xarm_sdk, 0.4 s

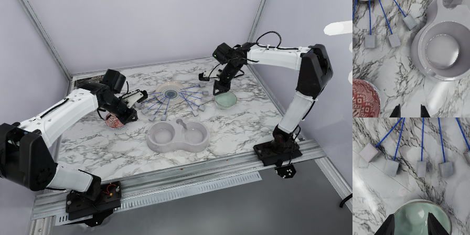R 313 -212 124, 19 22 -96, 88 -47 7, 36. L 232 193 154, 19 -39 -90, -90 -43 0, 22. Camera -263 151 768, 58 -16 -80, -27 -96 0
right.set_servo_cartesian([312.9, -211.7, 123.9, 176.1, -16.4, 63.0])
right.set_gripper_position(324)
left.set_servo_cartesian([231.9, 193.5, 154.3, 179.9, -25.7, -64.3])
left.set_gripper_position(195)

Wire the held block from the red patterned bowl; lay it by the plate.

right.set_servo_cartesian([284.3, -228.7, 134.2, 177.6, -14.7, 63.2])
right.set_gripper_position(330)
